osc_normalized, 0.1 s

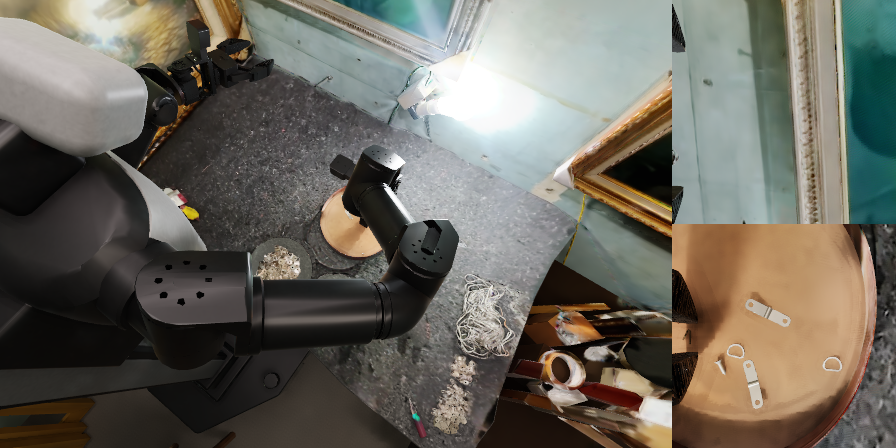R 432 -253 15, 0 0 -100, 100 0 0, 21. L 597 225 243, 96 -14 -23, -15 -99 0, 92. Camera 58 -395 951, 30 21 -93, 57 -82 0

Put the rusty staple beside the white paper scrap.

[0.004, 0.000, 0.000, 0.000, 0.000, 0.000, 0.95, 0.000, 0.000, 0.000, 0.000, 0.000, 0.000, -1.00]
